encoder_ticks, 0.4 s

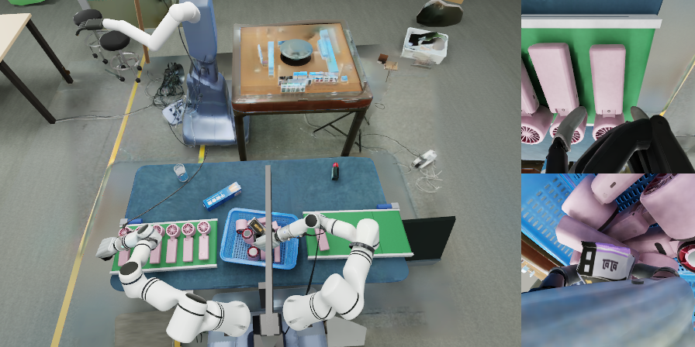R joints 52 -87 43 -83 131 37 24, 369 -15 107, 73 9 -68, -51 72 -46, 48, tips 0 92 127, -13 129 154, -14 79 84, -31 80 76, -48 86 70. L joints -31 -81 -51 -53 -28 73 79, 347 648 106, 39 -3 -92, 2 100 -2, 55, tips 17 84 132, 34 135 146, 27 79 92, 41 82 80, 57 89 63. Camera -125 12 1394, 54 -3 -84, -8 -100 -2
2636,1054,2533,1107,3535,2474,2318,48,0,92,127,-13,129,154,-14,79,84,-31,80,76,-48,86,70,1697,1122,1472,1443,1727,2882,2945,55,17,84,132,34,135,146,27,79,92,41,82,80,57,89,63

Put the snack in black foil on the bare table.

2660,1142,2566,1027,3542,2481,2397,0,0,91,127,-13,129,154,-14,79,84,-31,80,76,-48,86,70,1697,1122,1472,1443,1727,2882,2945,61,16,84,132,34,135,146,27,79,92,41,82,81,57,89,63
